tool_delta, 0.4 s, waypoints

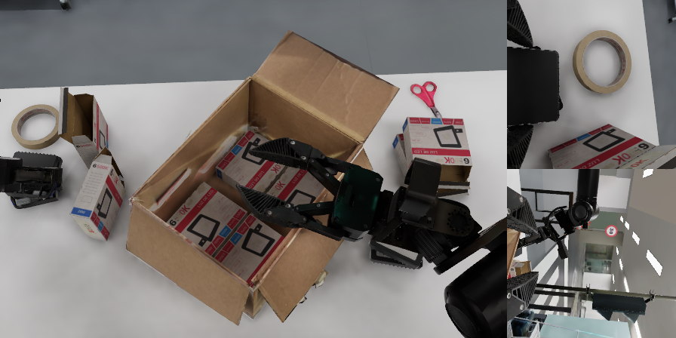R -8 545 296, -95 -6 32, 32 -9 94, 46. L -414 814 441, 5 86 50, 99 0 -11, 90. Camera 838, 0 88 48, 100 0 0

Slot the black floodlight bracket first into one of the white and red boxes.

R495511520518486548501 L517557373496516531483
